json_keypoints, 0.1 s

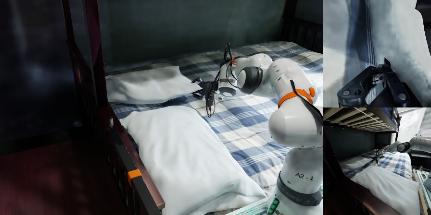R 885 -131 135, 78 57 -24, 26 5 96, 26. Camera -380 644 856, 78 -37 -50, -43 -90 0
{"arm": {"points": [791.3, -200.3, 163.2, 879.4, -132.6, 112.3, 891.3, -130.4, 156.7]}}

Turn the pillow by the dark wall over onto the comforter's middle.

{"arm": {"points": [789.1, -196.0, 187.0, 880.0, -127.5, 147.6, 885.5, -126.5, 167.2]}}
